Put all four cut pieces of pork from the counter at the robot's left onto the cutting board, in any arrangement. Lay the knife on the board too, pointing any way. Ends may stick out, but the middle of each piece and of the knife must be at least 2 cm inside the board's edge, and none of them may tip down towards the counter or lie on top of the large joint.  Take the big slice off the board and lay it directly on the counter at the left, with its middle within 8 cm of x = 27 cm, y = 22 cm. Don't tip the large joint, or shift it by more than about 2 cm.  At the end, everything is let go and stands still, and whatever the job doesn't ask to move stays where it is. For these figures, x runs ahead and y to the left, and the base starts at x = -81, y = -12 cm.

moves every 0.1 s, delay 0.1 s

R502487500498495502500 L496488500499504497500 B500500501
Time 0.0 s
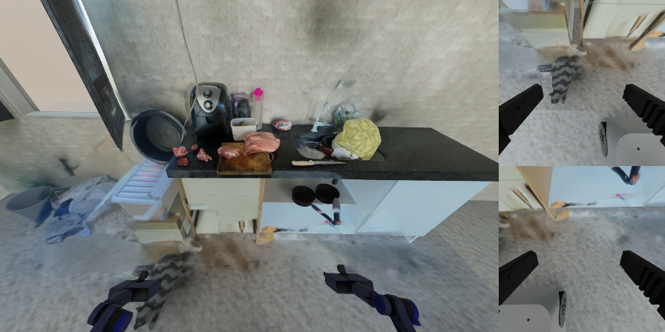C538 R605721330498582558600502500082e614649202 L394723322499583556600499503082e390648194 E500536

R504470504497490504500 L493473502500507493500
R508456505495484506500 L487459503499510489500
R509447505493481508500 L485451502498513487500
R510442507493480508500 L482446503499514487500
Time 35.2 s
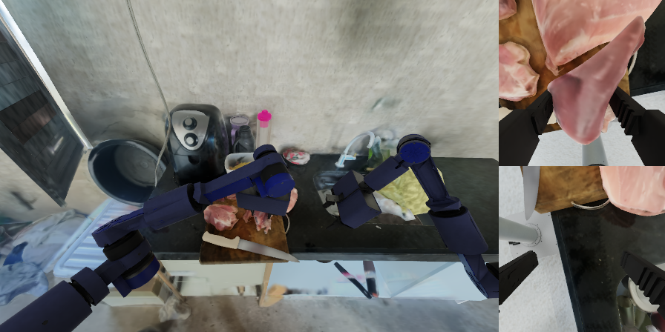C538 R566623330463593507521501598082e642611281 L515628335505598520597500475048e435589292 E500536

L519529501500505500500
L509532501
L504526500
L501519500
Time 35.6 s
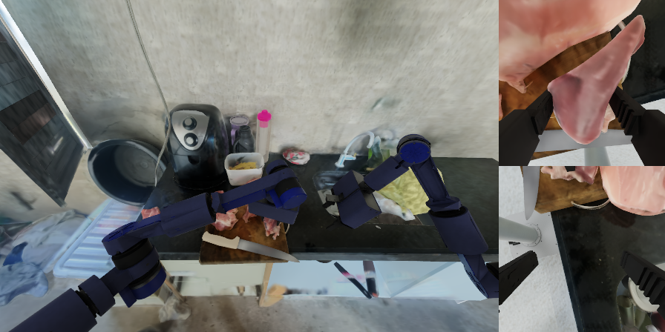C538 R566623330463593507521501598082e642611281 L522639336506598519595500469048e440591289 E500536

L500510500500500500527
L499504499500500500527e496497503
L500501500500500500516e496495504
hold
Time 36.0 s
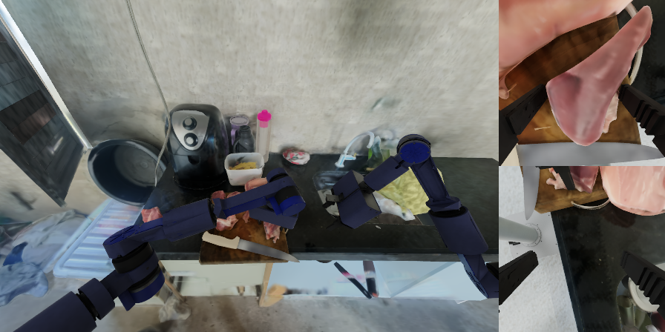C538 R566623330463593507521501598082e642611281 L522643335506598519595500469073e440592289 E500536

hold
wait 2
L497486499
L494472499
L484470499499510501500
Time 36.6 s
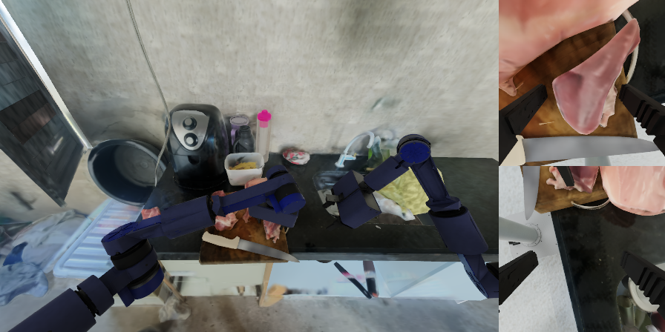C538 R566623330463593507521501598082e642611281 L522639335506598519595500469074e438590290 E500536

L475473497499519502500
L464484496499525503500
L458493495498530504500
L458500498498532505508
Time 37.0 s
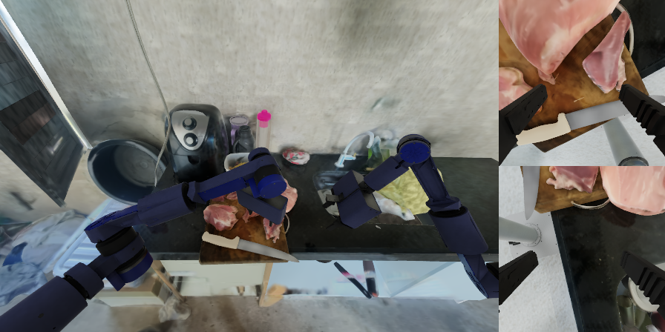C538 R566623330463593507521501598082e642611281 L510630333508599515580503441074e428588295 E500536

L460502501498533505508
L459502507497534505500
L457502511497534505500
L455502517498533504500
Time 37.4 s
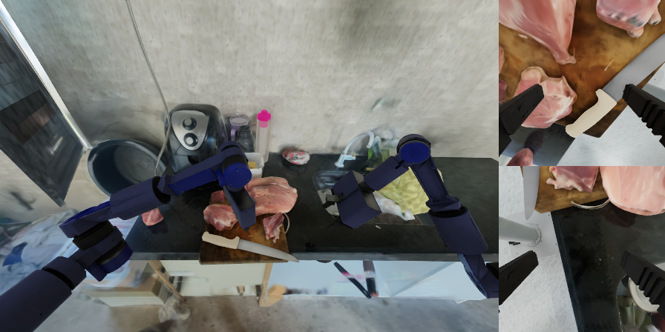C538 R566623330463593507521501598082e642611281 L493631334507600507539504408081e413589298 E500536

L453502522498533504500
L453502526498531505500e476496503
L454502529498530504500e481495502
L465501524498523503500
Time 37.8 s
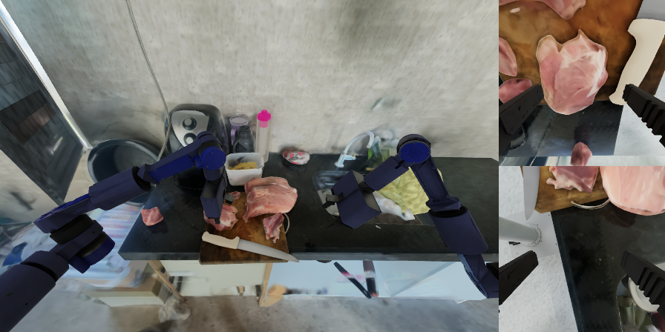C538 R566623330463593507521501598082e642611281 L474632343503600501489501401081e402587300 E500536

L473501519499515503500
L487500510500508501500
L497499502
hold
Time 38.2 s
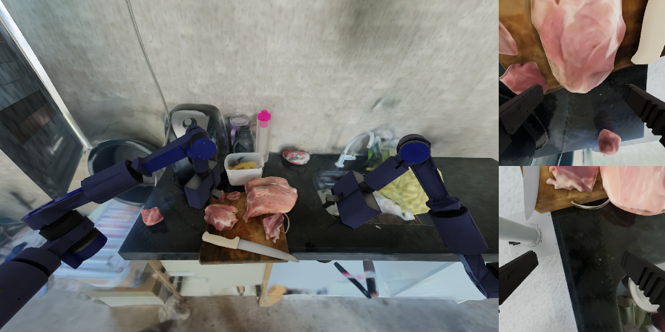C538 R566623330463593507521501598082e642611281 L464632349500600499470499405081e398585300 E500536

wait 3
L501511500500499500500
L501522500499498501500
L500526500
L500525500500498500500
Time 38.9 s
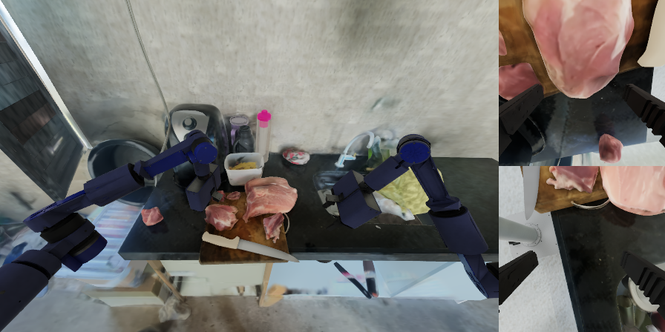C538 R566623330463593507521501598082e642611281 L464637349500600499471499404081e398587300 E500536

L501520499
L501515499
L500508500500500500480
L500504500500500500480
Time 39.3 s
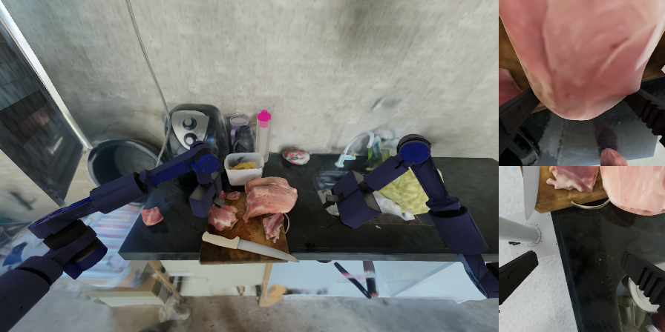C538 R566623330463593507521501598082e642611281 L465644349500600499472499404078e398591299 E500536

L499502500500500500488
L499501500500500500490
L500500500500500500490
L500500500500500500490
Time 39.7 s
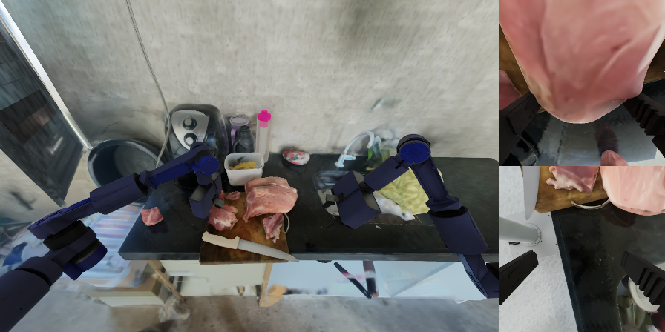C538 R566623330463593507521501598082e642611281 L465645349500600499472499404072e397591298 E500536

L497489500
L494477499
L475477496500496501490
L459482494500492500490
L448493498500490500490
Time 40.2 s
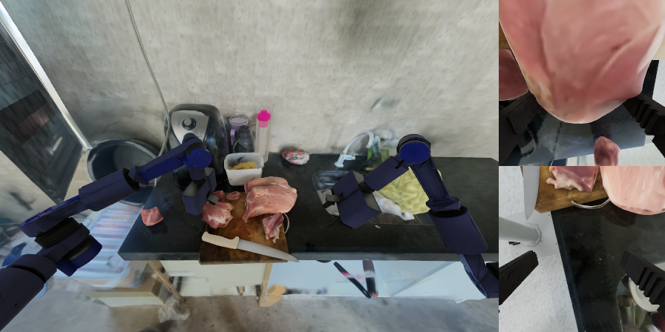C538 R566623330463593507521501598082e642611282 L458638348499600499476499403072e392590298 E500536

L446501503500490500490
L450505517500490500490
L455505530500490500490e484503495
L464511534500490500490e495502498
